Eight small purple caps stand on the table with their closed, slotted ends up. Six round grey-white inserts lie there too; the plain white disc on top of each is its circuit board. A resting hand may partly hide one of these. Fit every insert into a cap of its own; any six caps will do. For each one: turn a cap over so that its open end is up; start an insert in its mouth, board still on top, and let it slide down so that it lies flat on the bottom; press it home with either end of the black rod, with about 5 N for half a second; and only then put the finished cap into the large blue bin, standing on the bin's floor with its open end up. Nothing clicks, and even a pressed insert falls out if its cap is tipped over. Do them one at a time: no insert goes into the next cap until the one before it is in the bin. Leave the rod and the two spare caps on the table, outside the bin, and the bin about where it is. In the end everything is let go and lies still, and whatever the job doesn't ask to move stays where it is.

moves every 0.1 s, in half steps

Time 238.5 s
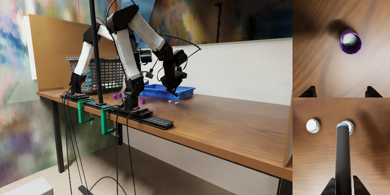C511 R536543486519585550564528428013 L484540508510600498484500401040

R483434526492538519490 L415494563501486492505
R481436527492538519490 L417494559501486490505
R501442524499530506490 L441490544501490492500
R499446526501530506490 L441496544501490492500
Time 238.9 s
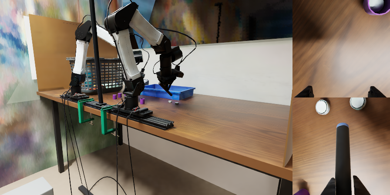C511 R528540487510591541548531418013 L474541514513599499489500401044

R485452526498530514490 L435504546502488488500
R493454527499522508490 L441502542503488492500
R492456531499524510490 L441500544503486490506
R478460531496526517490 L436504548502484488506
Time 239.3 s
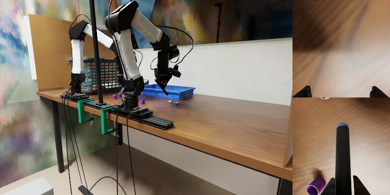C511 R522537488502594535535532412013 L467542519519598499494500400047

R487464528499522510490 L439504542503486494500
R486464532500524512490 L441500542503486490500
R474464533498526518490 L439504546502486486500
R459466539497528525490 L428506551502482484500
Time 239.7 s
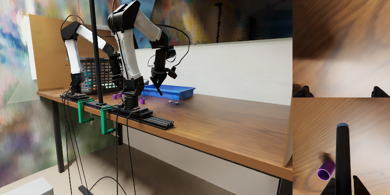C511 R514536489492596528520529406013 L458544525525597501502501400050

R453466542498532529490 L431504547502482484500
R449464543498532532490 L440508538502484484500
R449462545498534532490 L448510533502484484500
R447462547500534532490 L455512526502484486500
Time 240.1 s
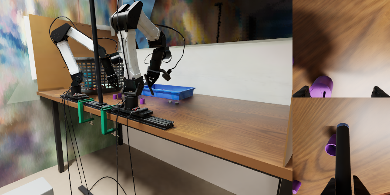C511 R502534492475594521498522402013 L449544532536593507512502401050

R447464545500532532490 L458514521500484488500
R465468539503524522490 L469512514499488492500
R468472538502522520490 L473512511499488492500
R470476536502518520490 L477512511499488492500
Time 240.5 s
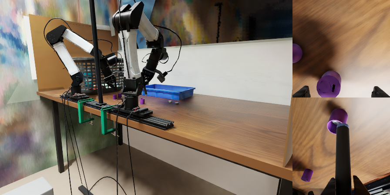C511 R494533494463591521482515403013 L446545534540591509517502401050

R470478536502518520490 L475512511499488492500
R482478532505512511490 L479512509497490494500
R491484527505512511490 L479514507497488494500
R497490525505512511490 L479516507497488492500
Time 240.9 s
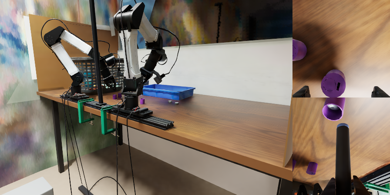C511 R490533496457588521474510404013 L445546535543590511519502402050

R501498524503508510490 L479516507497488494500
R505500524505504505490 L481516506497488494500
R507502521504500501490 L483516506498490496500
R509502523 L482520504498490496500
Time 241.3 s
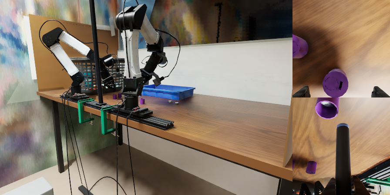C511 R488535496451585519470504405013 L444547536546588512522502403050

R511504525506500497490 L482522504498492498500
R511500523506500497490 L482520504498492500500
R510496519507500495490 L484514504498494500500
R513490521509500495490 L484512504498494500500
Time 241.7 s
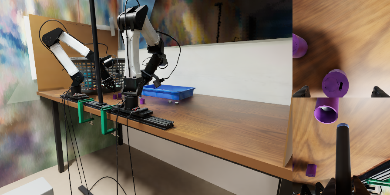C511 R488537496450585518470502405013 L444549536546588512523501403050

R513488521511498495490 L484512504498494500500
R510488519511498495490 L484512504498494500500
R510488519511498495490 L484510504498494500500
R510488517509498495490 L488506501
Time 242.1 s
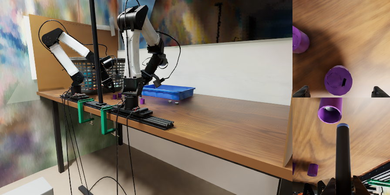C511 R489537497451585519470503405013 L443550536546588513524501403050

R508488513507498495490 L494502501
R506490513507498495490
R505492507
R502494504
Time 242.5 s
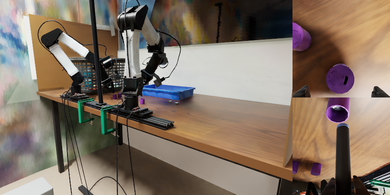C511 R490536499452585521470506405013 L442550536546588513526501403050

R502496502
R502496502
hold
hold
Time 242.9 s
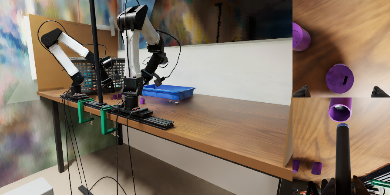C511 R490536499452585521470507405013 L442550536546588513526501403050

hold
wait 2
R504504501498502500490
R508508503
R510510503498504500490
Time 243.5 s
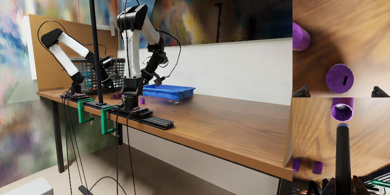C511 R490535500453585522470508405013 L442550536546588513526500403050

R508514503
R506518501494504503490
R504520498493502505490
R503520496491502505490
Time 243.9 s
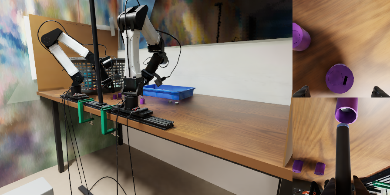C511 R491536500453585522470508405013 L442550536546588513526500403050

R504516498492502503490
R502514498494502503490
R502512498494502503490
R501512496494502503490
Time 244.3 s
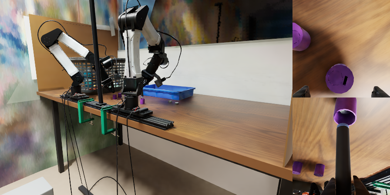C511 R491537500452585522470507405013 L442550536546588513526500403050

R502510498
R502506498
R502504498
hold
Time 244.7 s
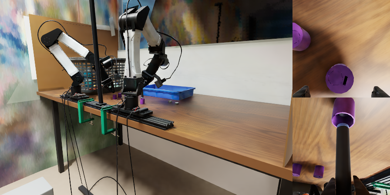C511 R491538500452585521469506405013 L442550536546588513526500403050

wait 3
R500508500498500500490
R502516502496500502490
R502518502
R500516500494500503490
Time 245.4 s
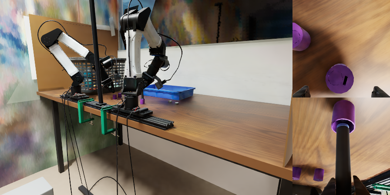C511 R492540500451585519469504405013 L442550536546588513526500403050

R500514500
R500518500494500503490
R500520502
R500522502494500503490
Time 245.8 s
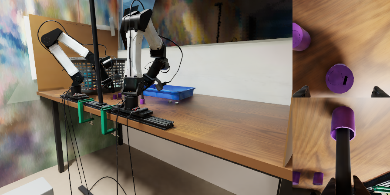C511 R492542501450585517469501405013 L442550536546588513526500403050

R502520498492502503490
R501520496492502503490
R502514498494502503490
R503518496494502503490
